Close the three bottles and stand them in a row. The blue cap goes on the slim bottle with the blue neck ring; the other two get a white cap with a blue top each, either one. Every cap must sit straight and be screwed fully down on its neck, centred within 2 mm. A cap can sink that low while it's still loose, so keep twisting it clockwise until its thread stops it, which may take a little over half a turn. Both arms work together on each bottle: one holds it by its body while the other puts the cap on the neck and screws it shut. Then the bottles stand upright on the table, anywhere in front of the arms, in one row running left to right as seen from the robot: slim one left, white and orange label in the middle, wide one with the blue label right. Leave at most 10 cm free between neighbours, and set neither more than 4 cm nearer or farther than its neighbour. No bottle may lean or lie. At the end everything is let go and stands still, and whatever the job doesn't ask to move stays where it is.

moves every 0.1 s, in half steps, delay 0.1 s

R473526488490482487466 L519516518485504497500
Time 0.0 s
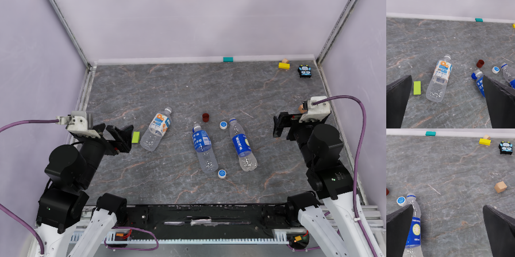C561 R570667363492517598600503508086 L442651344524509597596480479085

R446552476480464475466 L537532537471508495500
R407580456472442464476 L572574553437510488500
R386602439467426457500 L594602559412508482500
R381618423461420454500 L608612545403502487500
R391628413457418452500 L608616535403494492500
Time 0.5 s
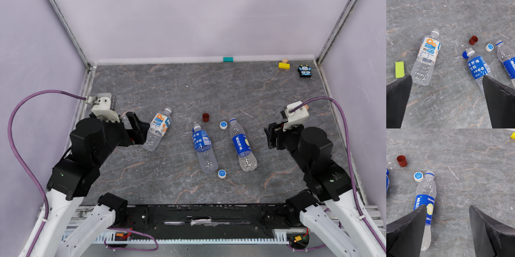C561 R555676356467530590593492537052 L454664353531540586594471480085

R401628405453420450500 L606612516407486504500
R411626399452420449500 L603606508410480512500
R418616404455420446500 L606600506418472521500
R422604414458418446500 L607594508424466526500
R415590447462422451500 L617588510437466529500
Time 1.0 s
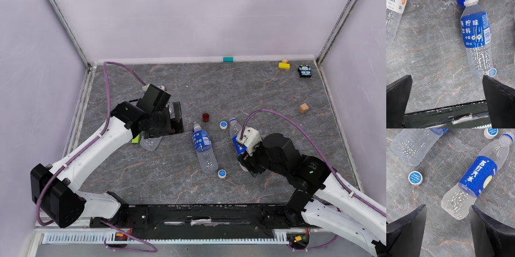C561 R534703335445570545552487584052 L481692359520589540597476504085

R404578478464424457500 L619588513447466529500
R406578510470440468500 L608580512462472522500
R413582528474450477500 L595572512474476518500
R443568522484466490500 L553556499483482514500
R461548515492478499500 L520542490489488511500
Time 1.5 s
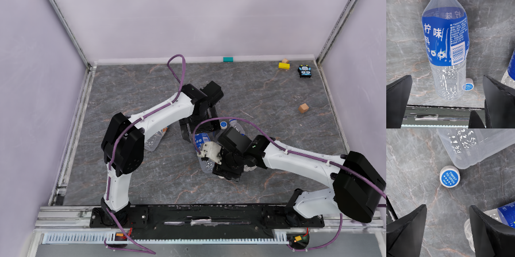C561 R523722333460591508520500598052 L504711364505598519598492520085

R476520508499486506500 L493520485492492509500
R482504506501492507500 L489502489495494507500
R488498504501494507500 L489500489497496505500
R493498501499496506500 L489500489497498505500
R496498501 L489500489495498507500
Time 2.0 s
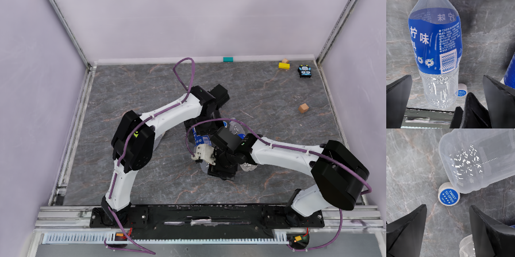C561 R519726334460592504513502599052 L507714364502599516597494523085

L489500489496498508500
L487500490497498505500
L491500492
L495498497
L496500498
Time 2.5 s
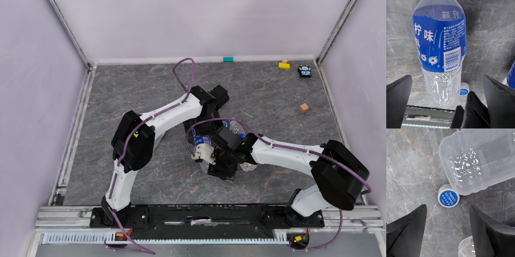C561 R519726335458591503512503599052 L506714363501599515597496525085

hold
hold
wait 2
R495506504503500500500 L504514505506504498500
R491512507504500502500 L507528509508506494500
R494526505 L507552509506506495500
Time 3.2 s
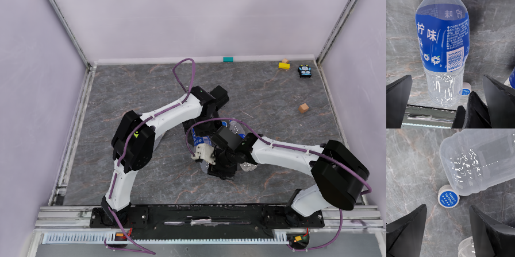C561 R518726335458591503512502599052 L505716362499599514597497524085

R500538503 L508562514507506492500
R504542499500500497500 L510564515507506492500
R502540499499500496500 L507568515505506496500
R498528501 L507558515503504498500
R500524500 L504548515
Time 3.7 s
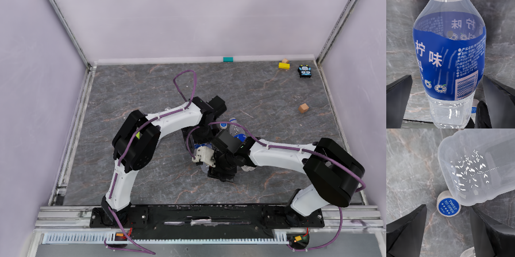C561 R519733335458591503512503599052 L503728361498599513597499523085

R502516499 L503530513
R502510499 L503516513503504498500
R501506502 L505508513503504498500
R501506502 L505506513
R502506499 L505506513
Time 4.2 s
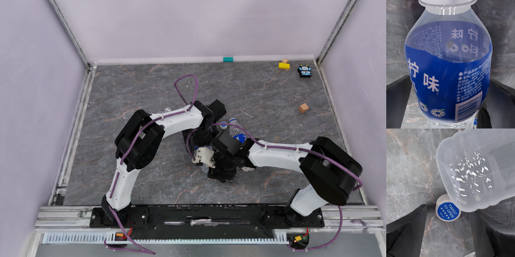C561 R519734335457590503512502599052 L503732361498599513597499523085

R502506499 L505504513503504498500
R502506499499500496460 L507502512503504498460
R503506500499500496460 L506500511503502498460
R503504500499500498460 L505498509502500496460
R504504499498502497473 L503496508502500499460
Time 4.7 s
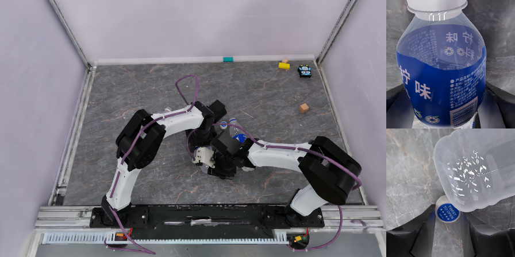C561 R519734335458590503512502599029 L504733361499599514598498521064

R503504498498502497473 L502496506502500499460
R503504498498500497473 L502496506502500499460
R503504498 L501498504
R503504498 L501498504
R503504498 L501498504
R503504498 L500498503
R503504498
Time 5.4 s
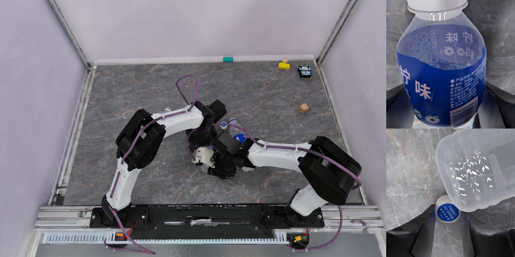C561 R519734335458590503512502599029 L504732362499599515598498521063

R503504498
R503504498
R503504498
R503504498
R503504498
R503504498
R503504498
R503504498
R522472486494492489490 L511462517509508495490
R540442474491484482490 L524426534517516489490
R552392502500474484490 L550388577544532476490
R551348539512466496490 L568360609569544464490
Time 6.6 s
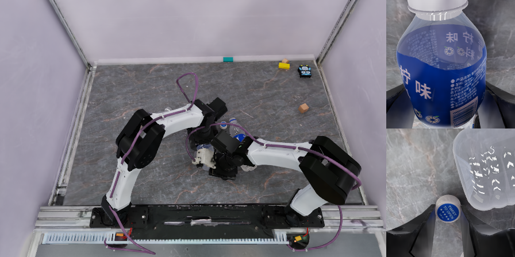C561 R522730333465593498507505600029 L507728366503598520599494516063

R564328572522460503490 L572354624586554461490
R579334578522452503490 L577358635596558461490
R585350570522440498490 L575372632601560470490
R580356567520432500490 L574380627603560476460
R566354575525428506490 L582372624608558479460
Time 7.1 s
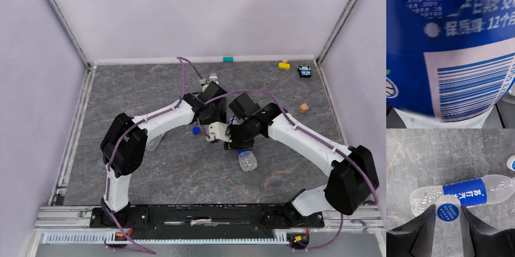C561 R533702353461592508490487599029 L517709384532578554595475480060

R555358584527428512490 L586352620615558479460
R561366594534438514490 L599342613621556479490
R563368600539446518490 L607346602623556482490
R571388597544462517490 L614378581623552485490
R572408596544474514490 L619412562624550490490
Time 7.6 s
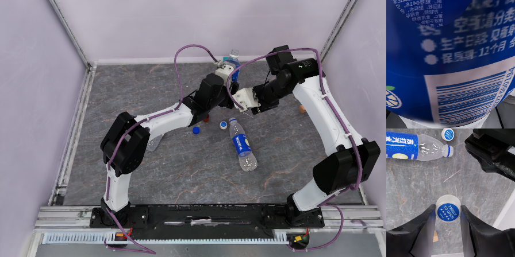C561 R548676379453587518464463586029 L531691404557533575581493441059

R540464555526480510490 L615440537621546489490
R508504527509484508490 L614444515621542486490
R484514502501486507490 L598454489612538484490
R479504496501488507490 L586462471602532484490
R482494494503492508490 L568472454580528486490
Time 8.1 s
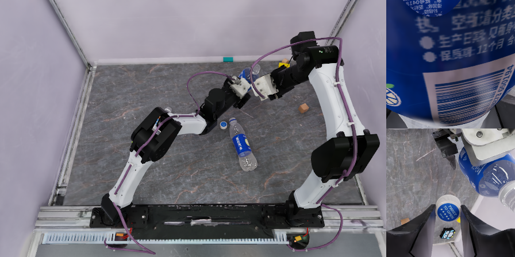C561 R558673390450583524459453578029 L547700415574495567565531431059

R482488494503494508490 L554478453563522486490
R484488492503496508490 L536462459546518487490
R482482496506496508490 L532462463534516491490
R482482496506496508490 L530468461525516496490
R485484497506496508490 L530476464519514498490
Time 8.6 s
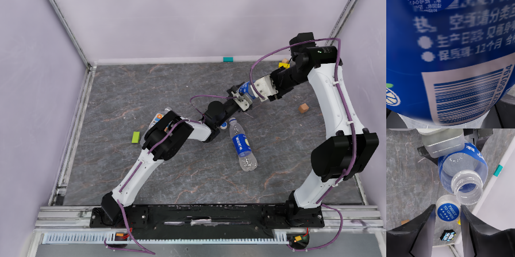C561 R557674390449583523459453578029 L551701413577475559563545437059

R489486493504496505490 L528486468513514497490
R497488492 L525488470512512499490
R496490495 L525490473509512498490
R496494495 L522492476506510501490
R498498497 L515492483504506499490
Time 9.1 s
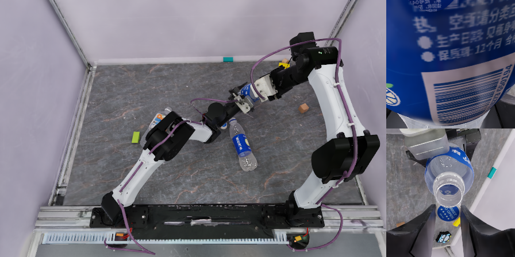C561 R556672390447581524458450576029 L554700410579472554560548437059

L507488492
R499504498 L500488500
R503506500 L495488507
R503506500 L495488507
R503506500 L495490507
R503506500 L495490507
R503506500 L495490507
R503506500 L495490507
R502508499 L495492507
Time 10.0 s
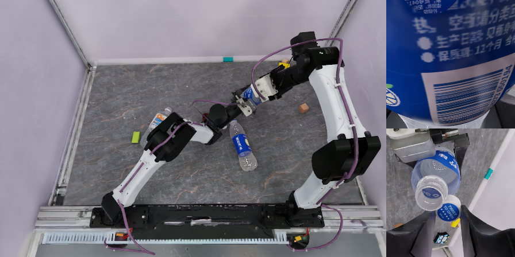C561 R555671389446581525458449575029 L556700408581472552559549436059

R502508499 L495492504
R502508499 L495494504
R502508499 L497494502
R502508499 L497494502
R502508499 L497494502
R503508498 L497494502
R503508498 L497494502
R503506498 L498494501
R502506496 L500494500
R503506498 L500494500
R502504499 L500494500
R502504499 L498494501
R502504499 L498494501
R502504499 L498494501
R502504499 L500494500
R502504499 L499494498
R502504499 L500494500
R502504499 L500494500
R502504499 L500494500
R502504499 L500494500
R502494493 L498500501501502504490
R503484485500496500490 L497506505502504509490
R505470484503494500490 L491510512503506513490
R505454481507494502490 L485512520502506516490
R502442483512494503490 L477516528502504522490
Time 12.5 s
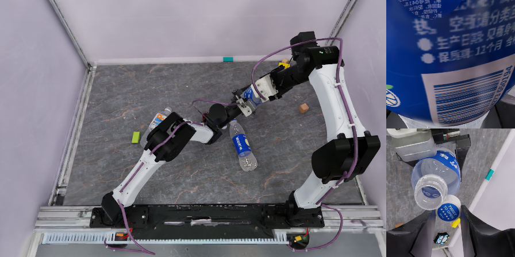C561 R555671388446581522457451575029 L556699408582471549556551435059

R499432486521494504490 L470524536500502526490
R491434482524494504490 L466534541497500528490
R486432483528494506490 L468546543495500532490
R478438479531494507490 L474556538490500533490
R467446475529490508490 L477566533489500534490
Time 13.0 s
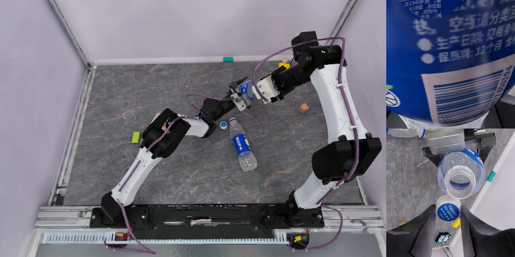C561 R556669385447582521455451575029 L551694414583469546555556438059

R465454481529490508490 L483568524486500531490
R468456495527492509490 L493558513489502529490
R481454508526496507490 L498548504490502523490
R488450514525500509490 L500542503490502520490
R492446519525500509490 L497538502492502519490
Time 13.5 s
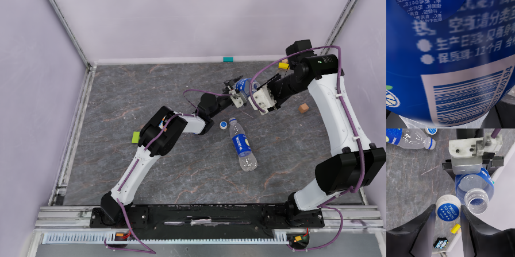C561 R551671379446582519451451572029 L548698418584476548552559438059

R494446518525500509490 L498536501492502519490
R494446518525500509490 L498534501492502516490
R494446518525500509490 L498534501492502516490
R494448518525500509490 L497530500491502515490
R494458512518500506490 L496528501491500512490
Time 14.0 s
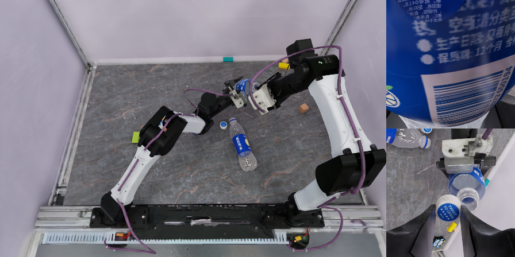C561 R551668381445580524452446569029 L549699418586479547549560437059

R497472510511500504490 L494524502492500509490
R499488506 L494526502493500508490
L496530498494500505490
R500506500 L498524497
R500506500 L500514497
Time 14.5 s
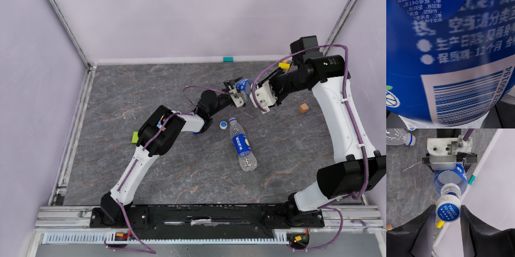C561 R550663382443577529453441565029 L548701418586484548547561436059

R502506499 L502504499
R503506500
R503506500
R500506500
R500506500
R502508499
R502506499
R502504499
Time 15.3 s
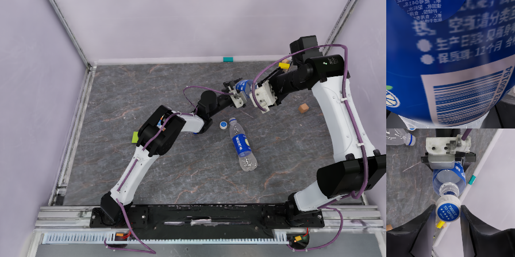C561 R550663382443577528453441566029 L547702418586485548546560435059

R500504497
hold
hold
hold
L502504499
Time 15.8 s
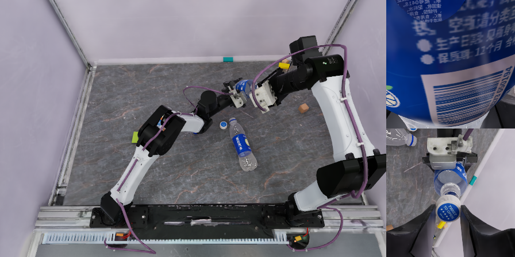C561 R550664382443577528453441566029 L547702418586484548547561436059

L502504499
L502506499
L502506499
L500506500
R501500512504500502490 L500506500
R500500523508498507490 L500506500
R497508528508498507490 L500506500
R494516535506496508490 L500506500
R489526534505496506490 L501506502
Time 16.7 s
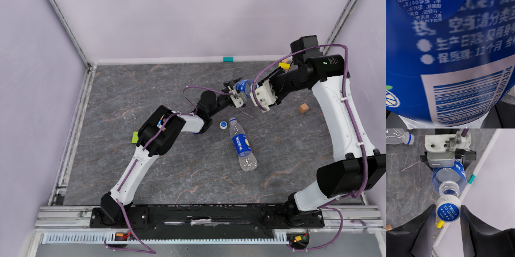C561 R550664383442576529454440566029 L547701418586484548547560436059

R487530535504496505490 L500506500
R485532532504496505490
R483528531504496505490
R481520535501506512490
R479510542499516518490
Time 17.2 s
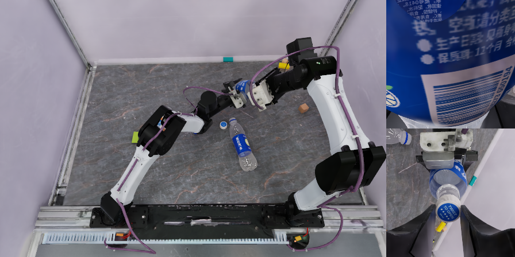C561 R549669387442576528455440566029 L547703418586484548547560435059

R486500547493542536507 L502494499
R491490550487566551500 L502494499
R496482544480588569500 L502492499
R500472536476602580500 L505482496
R505470529472612585500 L505478493506502498490
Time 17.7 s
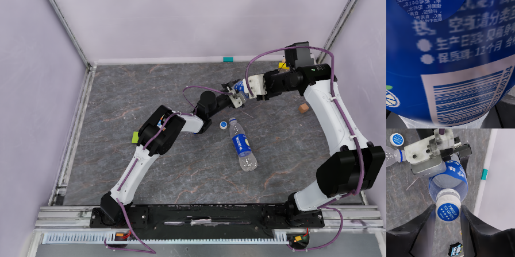C561 R547672391436565542498445583029 L546705419586487550547559434059

R509474528469616590500 L505478493506502498490
R515478526466620590500 L505480496506500498490
R520482525466624590500 L503480498
R520486522466626590500 L502480499
R523494520465628588500 L500482500
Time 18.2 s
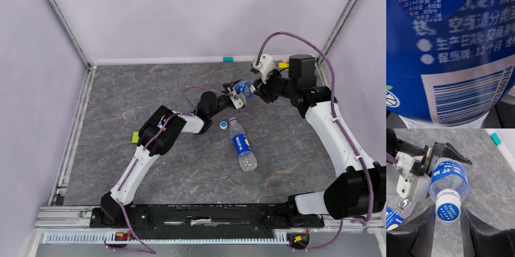C561 R547671391444550566566478572029 L547705418586486549546560435059

R525498516465628588500 L498484501
R529502511464628587500 L495488504
R528506503465628585500 L497490505
R529514498462628585500 L497492505
R525516490461628584500 L497492505
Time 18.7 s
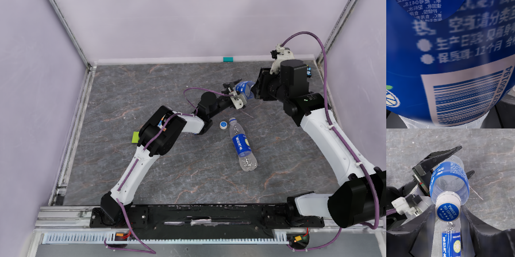C561 R548671393478550584593536502029 L547704418586485548546561436059

R523518484457626582500 L497490502
R520516484457626582500 L497492505
R517516479456624583500 L497492505
R512510483460618579500 L497494505
R509506485462612575500 L497496505
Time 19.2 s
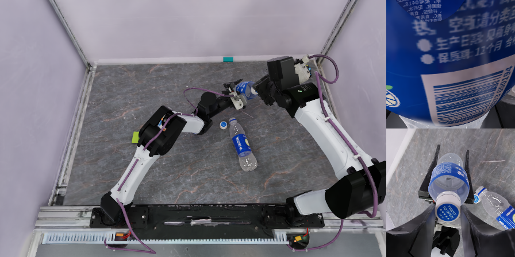C561 R551671392505566575552563442030 L548703417587484547546562436059

R505502493470594562500 L498498504
R504498502479576547500 L498502504
R506500501488552530500 L500504503
R504498502495534519500 L500504503
R504498502500520510500
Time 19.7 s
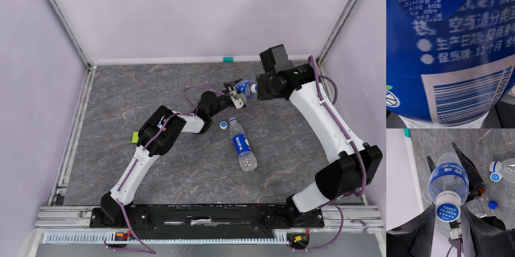C561 R551670392513580559500559419030 L548702418587484547546561435059

R504496502501512504500
R502496503501506502500 L498502501
R502496503 L498502501
R502496503
R502498503
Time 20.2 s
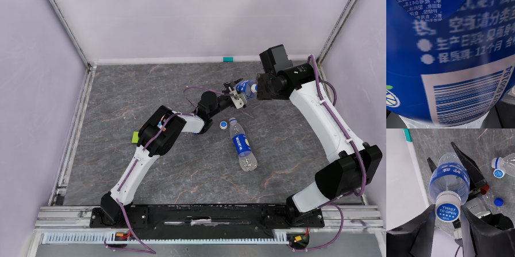C561 R552670392513581557493558419029 L548702418587484547546561435059

R502498503 L498504501
R502498503
R502498503
R502498503
hold
R501498502502500499490 L500504500500502500527
L500504500500502500527
L500504500500502500525
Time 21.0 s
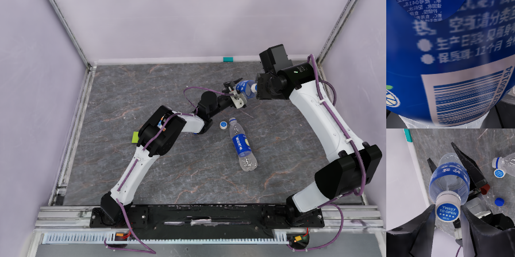C561 R552670392513581557493558419029 L548702418586484548547561436071

L502504499
L503504498
L503504498
L503504498
L501496494503504498500
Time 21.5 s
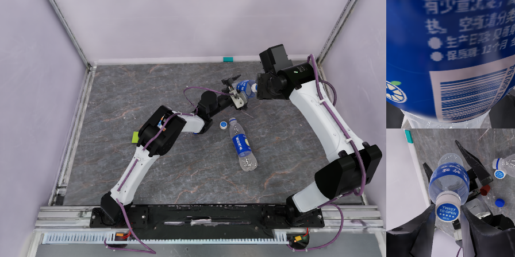C561 R552670392514581557492559419029 L548702418586484549548561436085

L501486494506504495500
L478492479505504496500
L456502466
R496502495496490495490 L433516453
R493506488493480491490 L421518450498500501500
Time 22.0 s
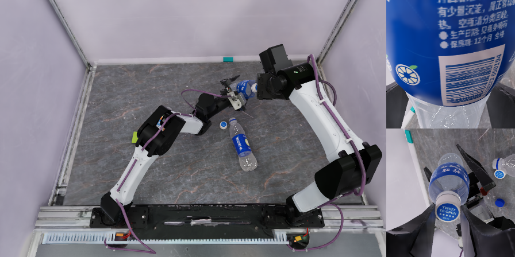C561 R552670392514581557493559419029 L543701415586482547548561437085

R499508498487458480490 L411540461485490507500
R503508508482440471490 L404566468471480512500
R511510524476420463490 L420566476457468516500
R521516534472408458490 L438558485448458518500
R523522530470398455490 L451552483436450519500
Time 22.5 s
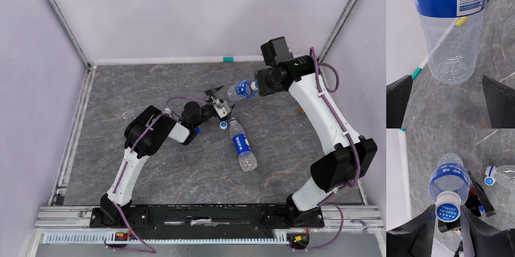C561 R552670396511582557522554419029 L529707409582492556550556434085

R520528522469392453490 L456560473428448521500
R513532510469386453490 L459582448414448519466
R512532506470384455490 L452602436402446518466
R515530506474382457490 L445612426396444513476
R519526508475382458490 L441608422393442510500
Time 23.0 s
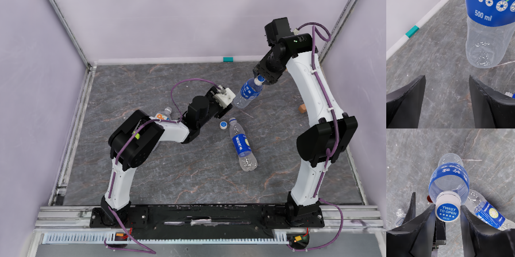C561 R554673405504587550577530443029 L524705404564519574567533434052

R521518527486390463490 L441592422397438504500
R522512544497398467490 L441578422398436503500
R521530534497418474490 L431578422401434506500
R522546521495434481490 L420580420399432510500
R516556498490456490490 L406582419400430518500
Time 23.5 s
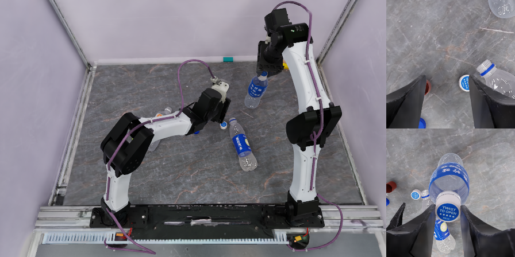C561 R558677412497588547600507494029 L519711395542557570587496452051

R509558488489472496490 L396584419399428523500
R503532490494484502490 L385590427403428528500
R499498493502490506490 L381598426403430532500
R498498494499494506490 L396592432414440529500
R498498494499494506490 L414576442428450525500
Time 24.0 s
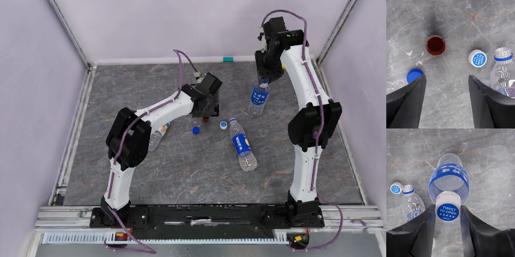C561 R559686411496591541600501507029 L506714391514588546599484500051

R499498493499496506490 L434574445444464523500
R498498494499496506490 L444580445453476521500
R499498493499498506490 L457574445464486518500
R501498494 L466562453471494518500
R499498496 L471550459477496516500
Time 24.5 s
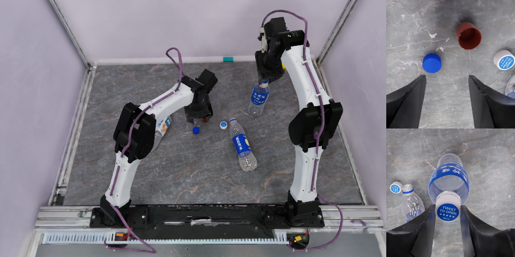C561 R560686411495591541600502509029 L501719389505595532598489517051

R496498495 L472546464480498516500
R496498495 L472546464480500516500
R498498497 L473546465480500516500
R498498497 L475542468481500515500
L479532473486500511500
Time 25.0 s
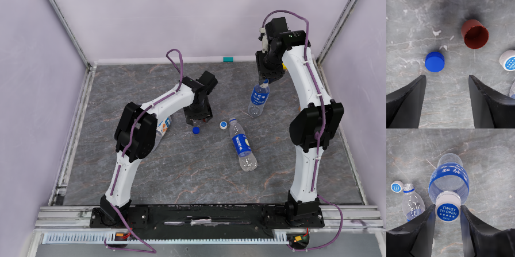C561 R560686410493591541600503509029 L499723386501596527598494519051

L486516483492500506500
L494502492
L498498497
hold
hold
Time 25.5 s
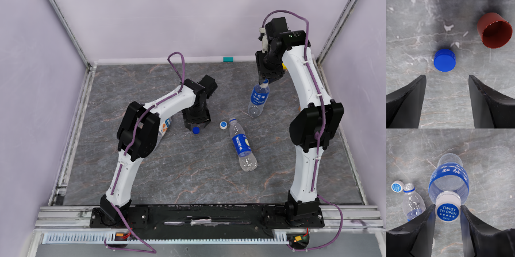C561 R560686410493591541600503509029 L498725384498597523598498519051

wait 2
L501496502
L502496503
L501496504
L504494505
L502494503
L502494503
L502494503
L501494502
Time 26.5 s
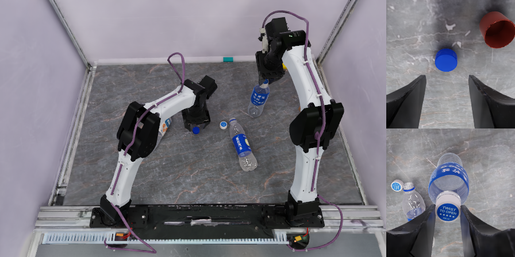C561 R560686410493591540600503509029 L497726384497597522598498519051

L501494502
L501494502
L501496502
L501494502
R500500503503500500524 L501496502
R500500503501500502524 L501496502
R500500503501500502519 L501496502
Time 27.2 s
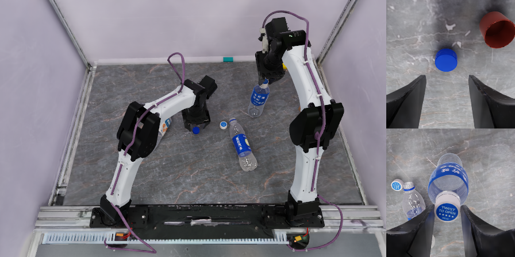C561 R560685410493591540600503509050 L497726384497597522598498519051

L501496502
hold
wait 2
R500502500
hold
R503488478
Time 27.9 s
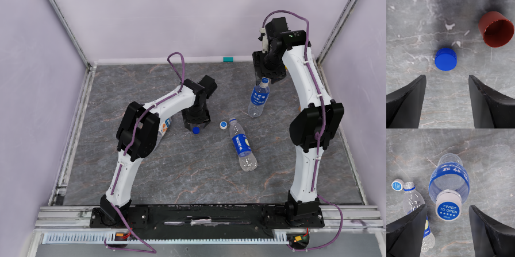C561 R560685409493591540600504509051 L497725384498597523598498519051

R505472458499500498500
R504462444502502499500
R500454442504506499500
R479506425492504499534
R454558419482502496534
